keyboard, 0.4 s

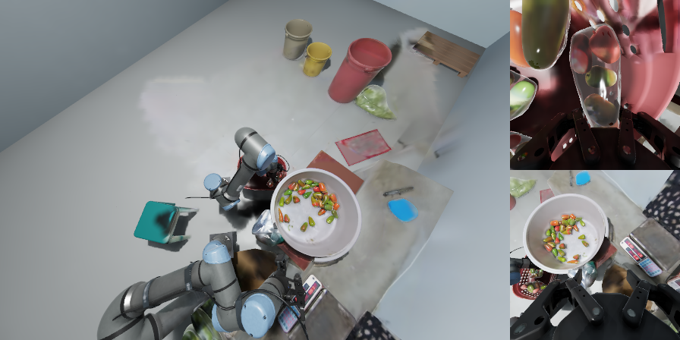R 136 729 -225, 45 89 3, 9 0 -100, 88. L 147 1296 293, 7 92 -40, 63 -35 -70, 60. Camera 1633, 0 95 30, 100 0 0

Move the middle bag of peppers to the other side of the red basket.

L> f25 x39
